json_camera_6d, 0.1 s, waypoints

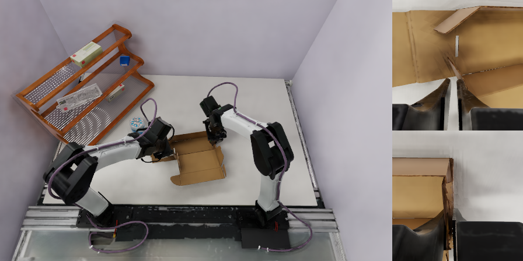R 77 52 1065, -8 30 95, 98 -16 14, 7. L -112 95 1016, 23 4 97, 91 -36 -20, 9. Camera 969, 5 -52 -85
{"right": {"position": [0.077, 0.052, 1.065], "rotation": [-0.190, -0.941, 0.281, 0.978, -0.158, 0.135], "gripper": 0.007}, "left": {"position": [-0.112, 0.095, 1.016], "rotation": [-0.338, -0.933, 0.121, 0.913, -0.357, -0.198], "gripper": 0.009}}

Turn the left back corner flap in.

{"right": {"position": [0.078, 0.053, 1.065], "rotation": [-0.187, -0.941, 0.281, 0.978, -0.152, 0.142], "gripper": 0.000}, "left": {"position": [-0.122, 0.092, 1.012], "rotation": [-0.338, -0.934, 0.117, 0.912, -0.355, -0.205], "gripper": 0.008}}
